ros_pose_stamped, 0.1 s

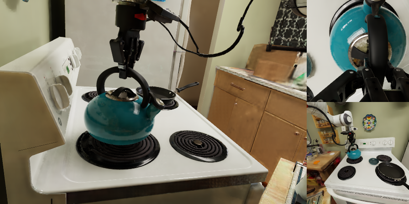R 513 432 253, 1 -1 -100, -31 95 -1, 25. Camera 111 807 370, 58 -74 -33, -75 -65 13
pose: {position: {x: 0.5125, y: 0.4315, z: 0.2531}, orientation: {x: -0.159, y: 0.987, z: -0.006, w: 0.002}}
gripper: {position: 0.0254}

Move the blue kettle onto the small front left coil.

pose: {position: {x: 0.5115, y: 0.4320, z: 0.2511}, orientation: {x: -0.156, y: 0.988, z: -0.005, w: 0.000}}
gripper: {position: 0.0003}
